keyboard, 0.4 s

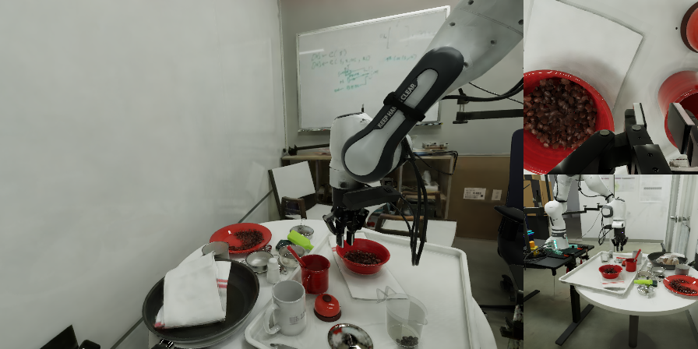R 205 364 631, -1 100 4, -96 0 -29, 21. Camera 527, -2 24 97, 100 7 0

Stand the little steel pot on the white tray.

> a41 f11 w97 k2 q8
